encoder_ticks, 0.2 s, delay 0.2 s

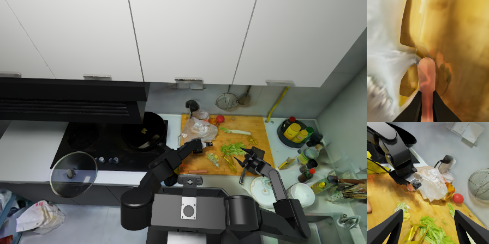R joints 2 54 2 -101 -25 41 -1, 397 -295 241, 67 69 -26, 73 -55 40, 63. L joints 46 7 -55 41 -4 -29 -53, 551 -61 18, 43 -3 -90, -89 -17 -42, 12. Camera -183 26 1368, 57 1 -82, 4 -100 2
2067,2660,2067,904,1766,2517,2038,63,2574,2125,1423,2510,2008,1722,1446,12

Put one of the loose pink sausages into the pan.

2067,2660,2067,904,1766,2517,2038,64,2533,2062,1465,2726,2069,1690,1292,8
